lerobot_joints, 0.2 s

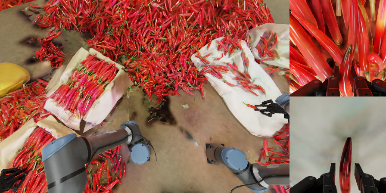R joints -135 -113 -109 -63 120 60, 352 -626 45, 18 51 -84, -94 33 0, 32. L joints 27 -123 -57 -116 78 -25, -105 899 242, 39 -28 -88, 58 81 0, 18. Camera 98 248 1024, 31 2 -95, 4 -100 -1
{"right_j1.pos": -134.6, "right_j2.pos": -113.3, "right_j3.pos": -108.7, "right_j4.pos": -63.0, "right_j5.pos": 119.7, "right_j6.pos": 60.1, "right_grip.pos": 37, "left_j1.pos": 27.3, "left_j2.pos": -123.2, "left_j3.pos": -57.5, "left_j4.pos": -115.6, "left_j5.pos": 77.7, "left_j6.pos": -24.9, "left_grip.pos": 20}

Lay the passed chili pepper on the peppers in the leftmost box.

{"right_j1.pos": -134.6, "right_j2.pos": -113.5, "right_j3.pos": -108.7, "right_j4.pos": -63.0, "right_j5.pos": 119.7, "right_j6.pos": 60.1, "right_grip.pos": 37, "left_j1.pos": 27.2, "left_j2.pos": -123.1, "left_j3.pos": -57.6, "left_j4.pos": -115.6, "left_j5.pos": 77.7, "left_j6.pos": -24.9, "left_grip.pos": 20}
